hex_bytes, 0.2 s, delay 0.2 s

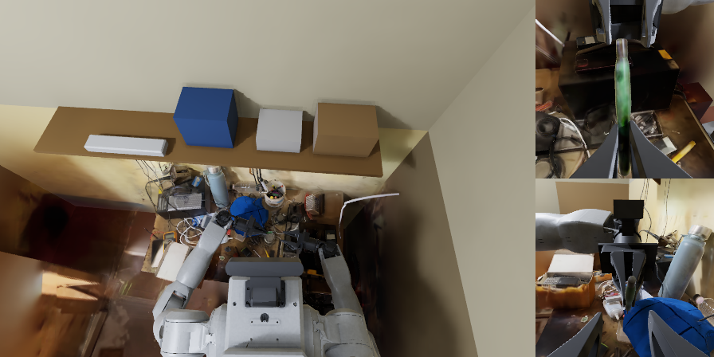R 51 1213 313, -96 -5 26, 26 0 96, 36. L -38 1247 343, 92 30 -25, -26 0 -97, 9. Camera 1477, -2 89 45, 100 2 0

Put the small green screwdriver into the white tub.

80182993F83F7F58749958058037FD7FF807807FFF
